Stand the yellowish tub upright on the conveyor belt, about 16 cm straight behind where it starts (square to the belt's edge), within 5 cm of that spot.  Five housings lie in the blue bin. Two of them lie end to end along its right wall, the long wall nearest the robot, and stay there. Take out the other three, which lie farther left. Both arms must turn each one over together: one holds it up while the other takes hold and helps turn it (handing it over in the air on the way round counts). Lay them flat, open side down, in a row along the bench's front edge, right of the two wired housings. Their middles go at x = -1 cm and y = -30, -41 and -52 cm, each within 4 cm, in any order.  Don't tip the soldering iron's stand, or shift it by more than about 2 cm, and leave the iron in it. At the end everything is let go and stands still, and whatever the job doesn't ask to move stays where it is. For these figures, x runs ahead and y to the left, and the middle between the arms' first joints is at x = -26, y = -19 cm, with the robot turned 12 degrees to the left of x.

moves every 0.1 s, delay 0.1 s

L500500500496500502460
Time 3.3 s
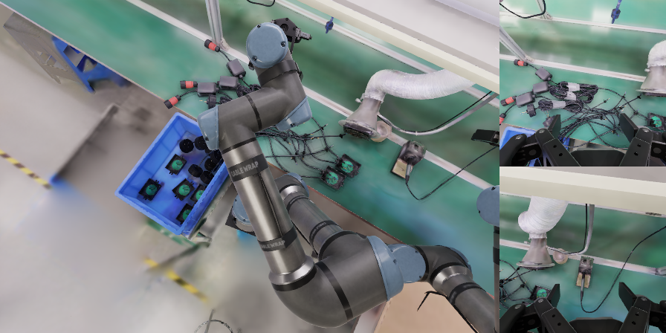C573 R666663318516587546594501466088 L520662372517588545593501463088

L500500499492500503460
L499500499485500506460
L499500499480500508490
L499500498477500509460
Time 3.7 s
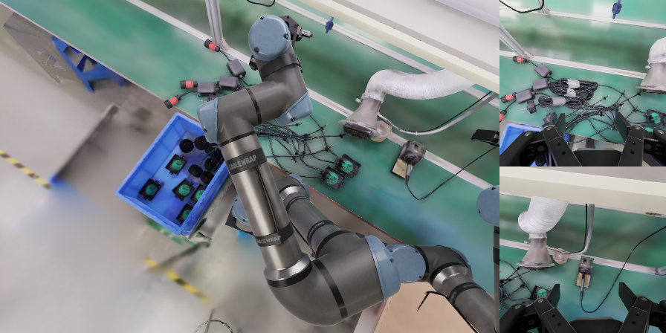C573 R666663318516587546594501466088 L520662372516590542593501463076

L499500498476500510464
L500500499481500508477
L500500499487500506477
L500500500493500503484
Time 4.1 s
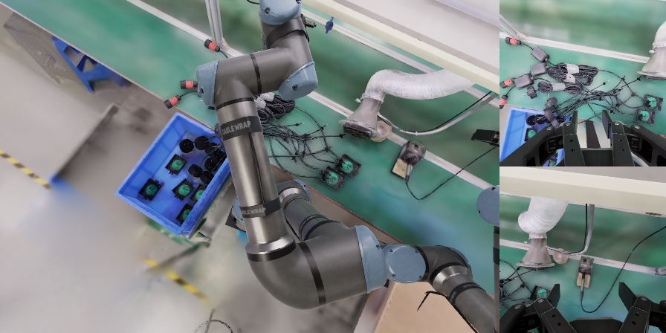C573 R666663318516587546594501466088 L519662372509597524593500463040

L500500500497500502500
hold
hold
hold
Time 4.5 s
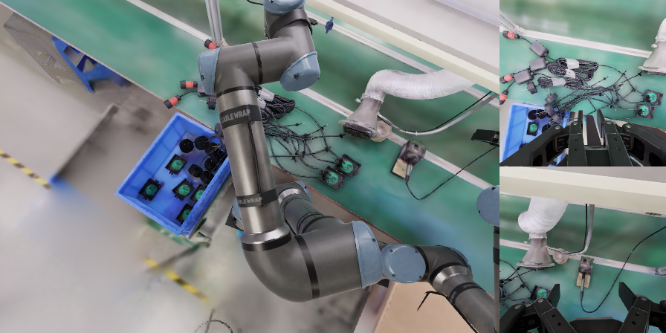C573 R666663318516587546594501466088 L519662371506598518593501463024

hold
L497501502
L489506508
L475515515499501501500
L457525524499501502500
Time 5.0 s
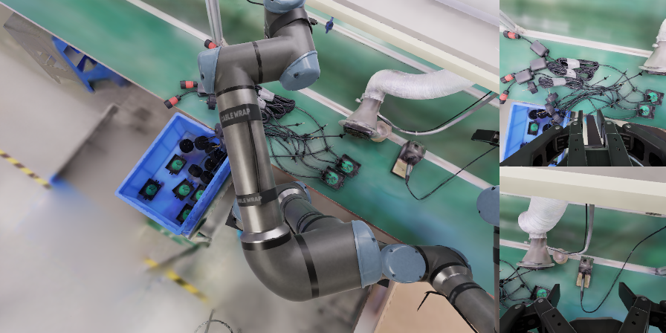C573 R666663318516587546594501466088 L518663372506598518593501463024

L438537531498502503500
L418549535498502504500
L399560534498503505500
L382570529497504505500
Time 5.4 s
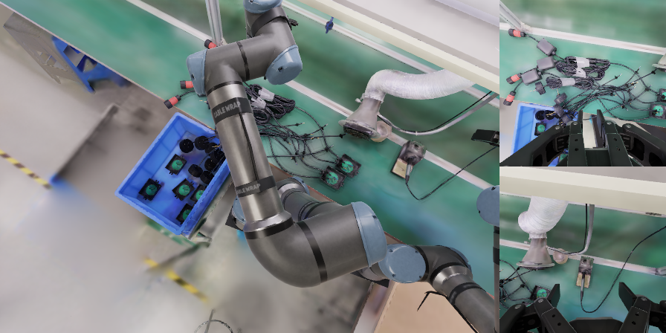C573 R666663318516587546594501466088 L505670379504599516592503462024

L404557519497503504500
L394563510497503504500
L383570498496504504500
L406557495497503503500
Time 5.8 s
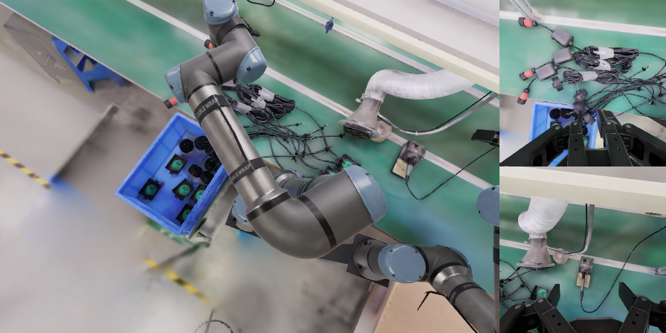C573 R666663318516587546594501466088 L480685385501599514591505459024

L392567483496504503500
L384575469496504503500
L407561471496503502500
L398570456496504502500
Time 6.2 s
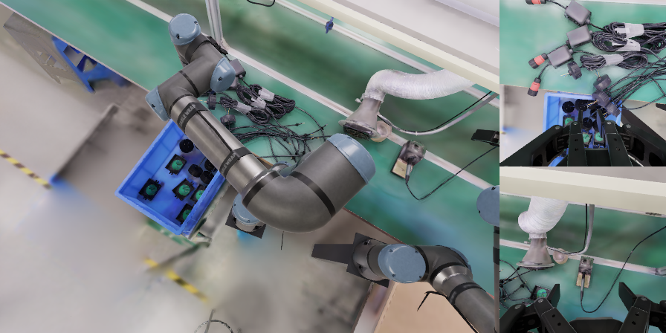C573 R666663318516587546594501466088 L454701382498599511590507456024

L396576441495504501500
L418561449496503501500
L415568435496504500500
L419572422496504500500
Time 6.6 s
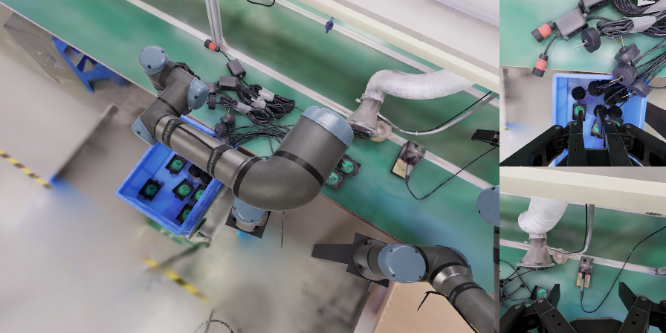C573 R666663318516587546594501466088 L430717370497600507588506453024

L437557435497503500500
L439562424496503499500
L446563417496504499500
L450566409496504498500
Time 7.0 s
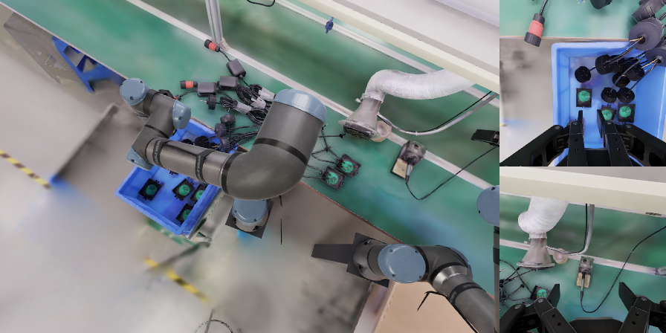C573 R666663318516587546594501466088 L413732354497600504587504450024

L457565406497504498500
L466560410497504498500
L476551420498503498500
L484541434498503498500
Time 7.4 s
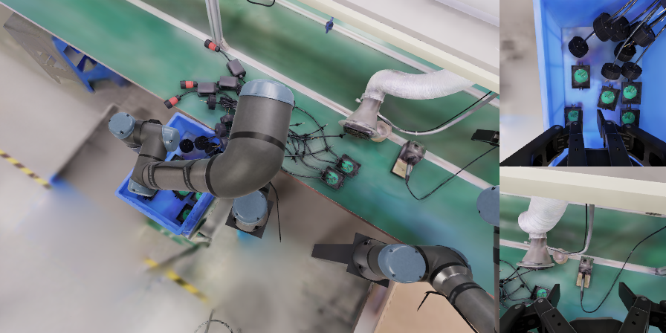C573 R666663318516587546594501466088 L402748332499600501585502447024

L491530452
L496519469
L498511482
L500506491
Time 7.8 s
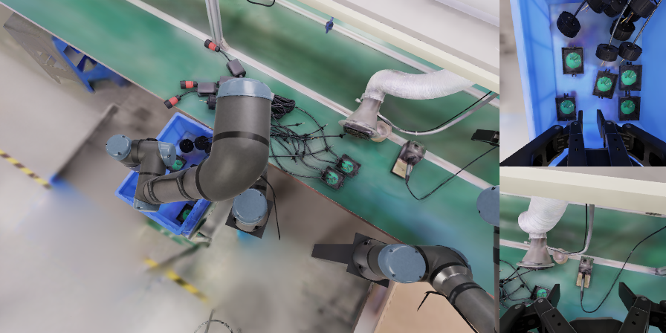C573 R666663318516587546594501466088 L399756320500600500584500446024

L500503495
L500502497
L500501498
hold
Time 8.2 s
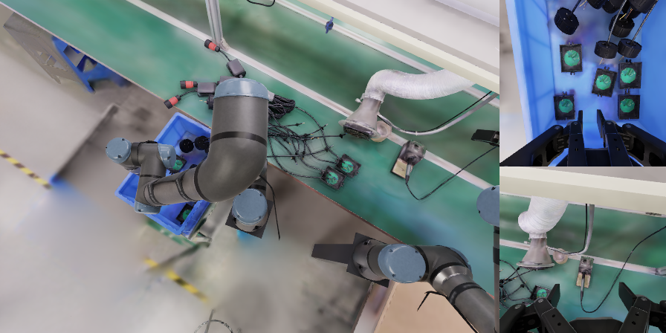C573 R666663318516587546594501466088 L399756318500600500584499446024

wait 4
L500505501
L498519500500503500500
L497539499500505500500
L498561497500509500500
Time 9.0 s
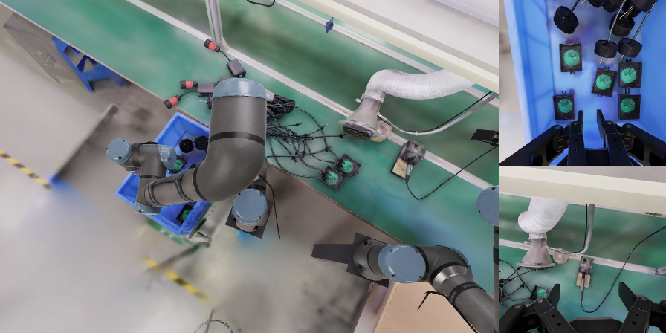C573 R666663318516587546594501466088 L399758318500600500584500445024

L501579496500512500500
L507590495500514500500
L514593494500514500500
L520588494500514500500
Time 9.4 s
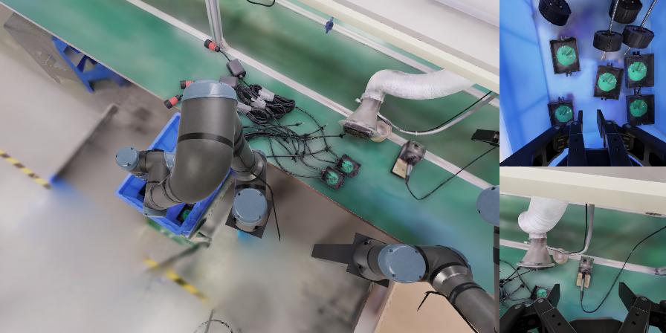C573 R666663318516587546594501466088 L399775317500600500578500438024

L522576494500512500500
L520557496500510500500
L515537497500507500500
L509522498500504500500
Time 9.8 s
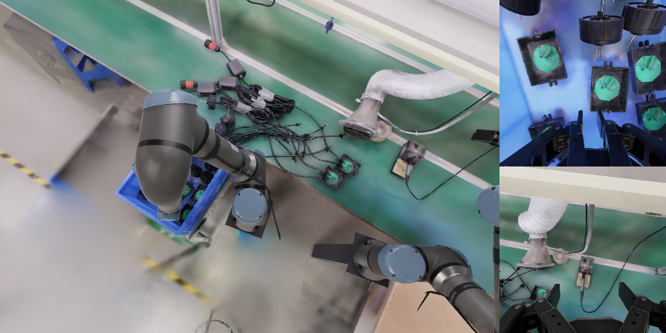C573 R666663318516587546594501466088 L403794316500600500572500430024

L505511499
L502505499
L501502500
hold
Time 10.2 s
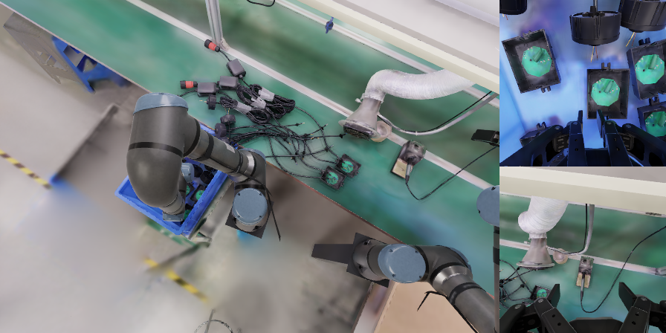C573 R666663318516587546594501466088 L405798315500600500570500428024

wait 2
L500508501
L501522503
L501529504
L500525503
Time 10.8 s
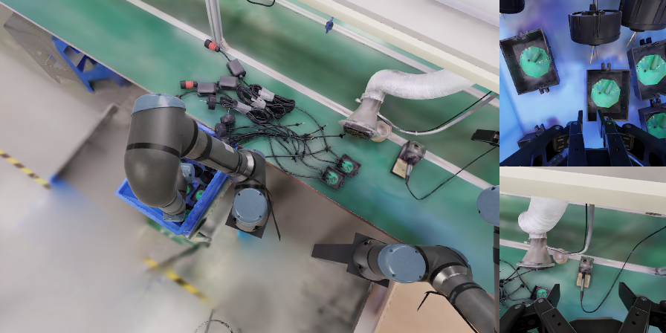C573 R666663318516587546594501466088 L405800315500600500570500428024

L500518502
L500510501
L500505501
L499502501
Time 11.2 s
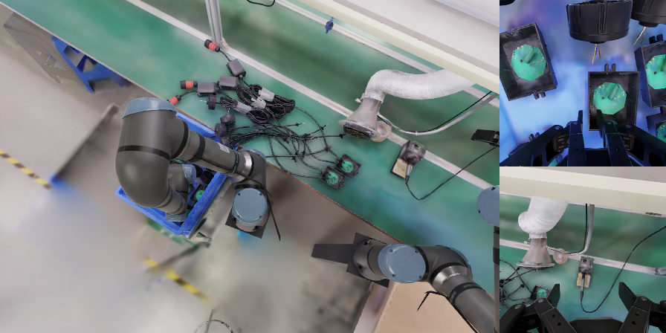C573 R666663318516587546594501466088 L406805316500600500570500428024

hold
hold
hold
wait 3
L501500499500500500476
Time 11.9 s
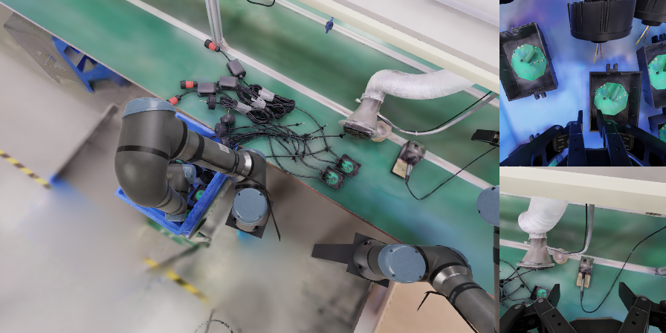C573 R666663318516587546594501466088 L405806316500600500570500428024

L501500499500500500476
L500499499500500500476
hold
L499492500500500500487
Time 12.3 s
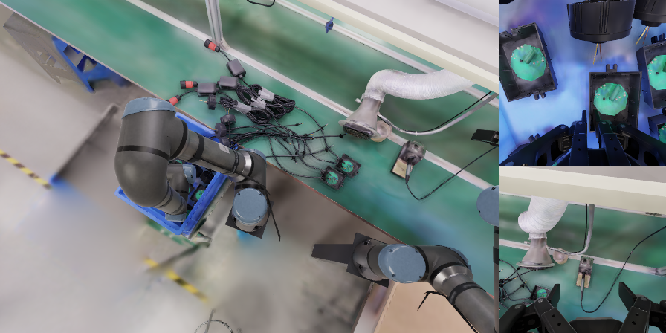C573 R666663318516587546594501466088 L406806316500600500570500428013

L498486501
L497470502
L495456503
L494438505
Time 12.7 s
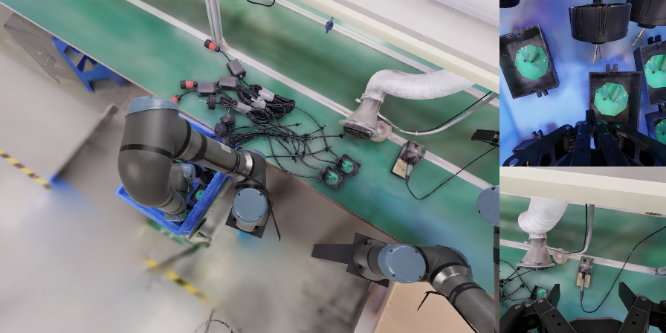C573 R666663318516587546594501466088 L405803316500600500570500428003

L492424506
L492414507
L492407508500499499498
L495427506
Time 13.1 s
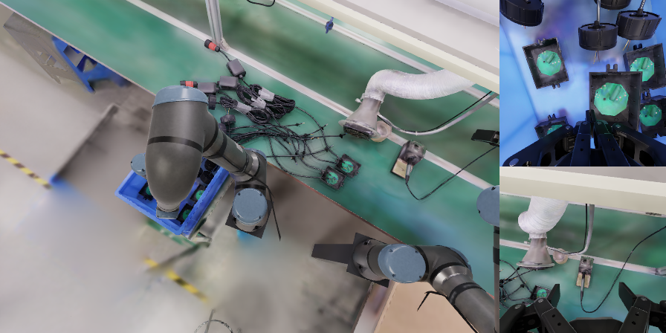C573 R666663318516587546594501466088 L403786317501600500570499428003

L503426507497498494498
L512425508494497489498
L526422510491496482498
L539419512488495477498
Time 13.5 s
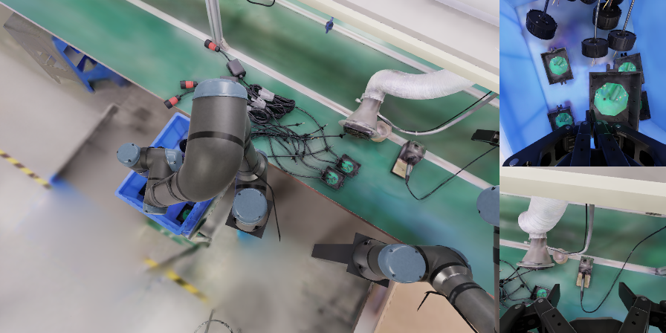C573 R666663318516587546594501466088 L403770319503600499570497429003

L534437510490496481498
L544440511489495479498
L552442512489495478498
L562441513487494476498
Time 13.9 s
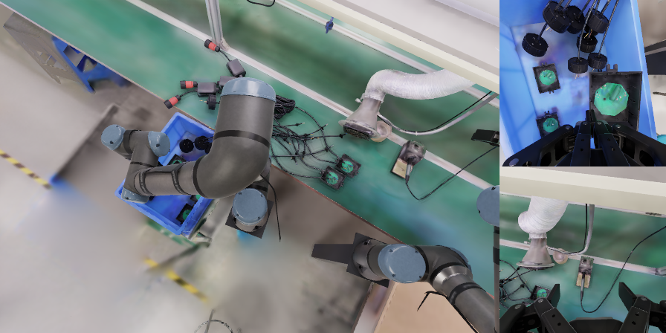C573 R666663318516587546594501466088 L412751321523597490571477433003

L570438514486493473498
L555452511489495479498
L558451511488495478498
L560450512488495478498
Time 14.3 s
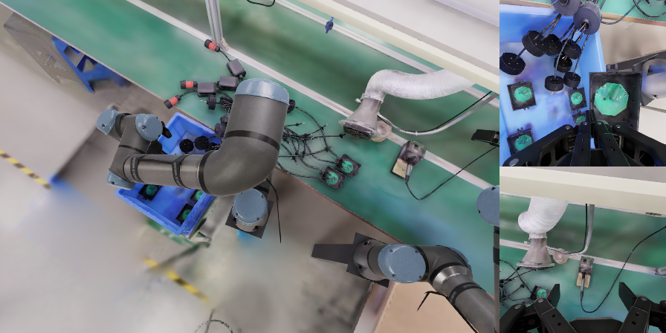C573 R666663318516587546594501466088 L427738325542589482567456440003

L566445514487494475498
L572441515486493473498
L556453512489495479498
L557452513489494478498
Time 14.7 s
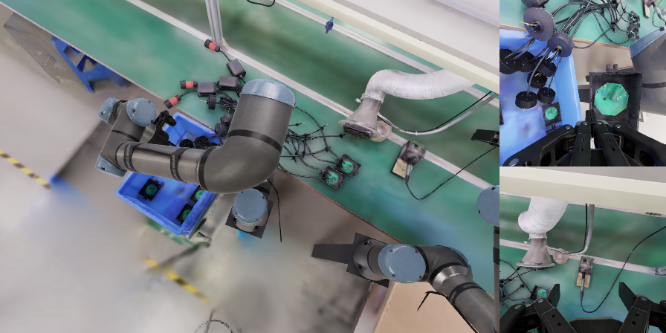C573 R666663318516587546594501466088 L442725328560577476559438449003

L559451513488494477498
L565446515487494475498
L571441516486493473498
L555453513489495479498
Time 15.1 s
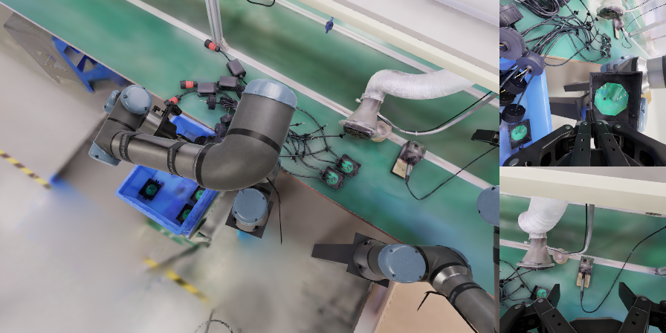C573 R666663318516587546594501466088 L454715330573564474550425457003

L557452513488495478498
L559450513488495477498
L565445515487494475498
L570441516486493473498
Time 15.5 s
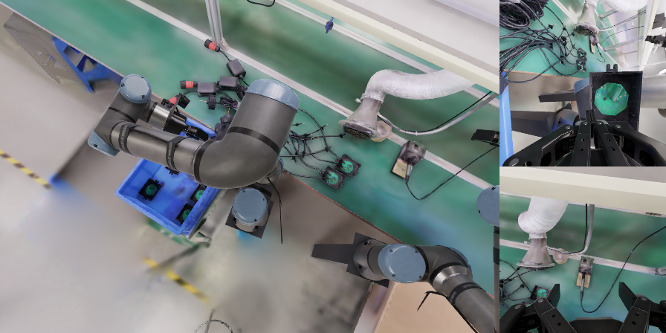C573 R666663318516587546594501466088 L469703334584545472536413467003

L554453513489495479498
L556452513488495478498
L558451513488495477498
L565445515487494475498
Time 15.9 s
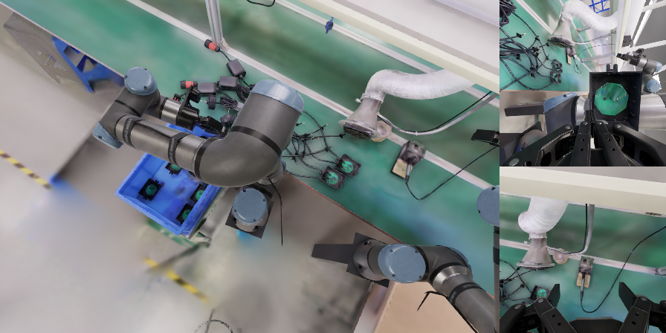C573 R666663318516587546594501466088 L484690337593524473518404477003

L570441516486493473498
L555453513489495479498
L556452513488494478498
L558451514488494477498
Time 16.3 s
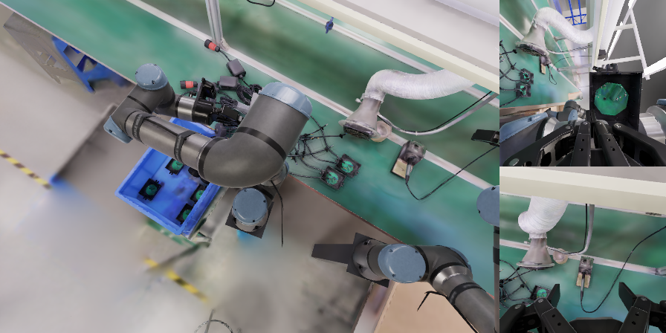C573 R666663318516587546594501466088 L500678341597502476499401488003

L564446515487494475498
L569441517486494473498
L554454513489495479498
L550458512490496483498
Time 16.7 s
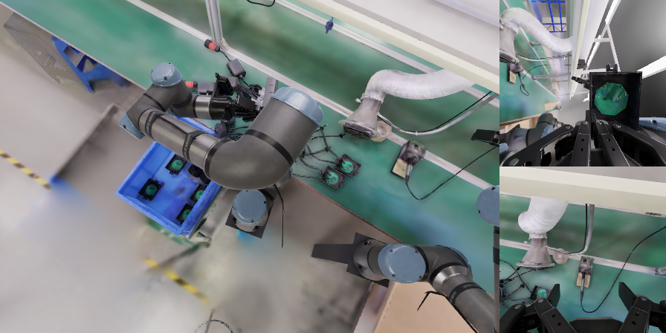C573 R666663318516587546594501466088 L516664344596478482477403498003

L546461511492497487498
L541466510494498491498
L537469509496498494498
L527478506498499496498
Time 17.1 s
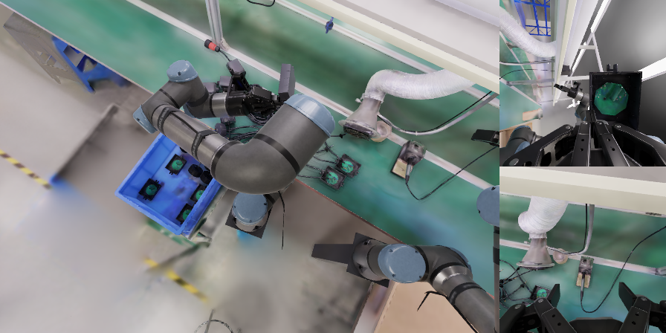C573 R666663318516587546594501466088 L526655347593466487466406503003

L518486504
L510492502
L505496501
L502498501
